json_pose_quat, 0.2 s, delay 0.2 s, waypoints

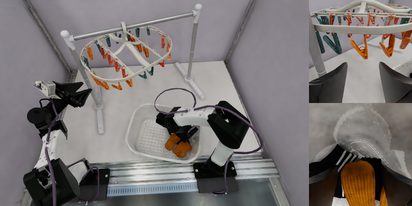R 206 -179 29, 35 -49 -80, -83 -56 -2, 70. L 297 269 343, 72 -65 25, -67 -74 2, 56. Camera -174 -26 881, 56 -1 -83, -5 -100 -3
{"right": {"position": [0.206, -0.179, 0.029], "rotation": [0.139, 0.837, -0.447, 0.283], "gripper": 0.070}, "left": {"position": [0.297, 0.269, 0.343], "rotation": [0.292, 0.575, -0.213, 0.734], "gripper": 0.056}}

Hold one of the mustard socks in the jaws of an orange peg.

{"right": {"position": [0.208, -0.174, 0.025], "rotation": [0.126, 0.838, -0.452, 0.277], "gripper": 0.022}, "left": {"rotation": [0.291, 0.575, -0.215, 0.734]}}
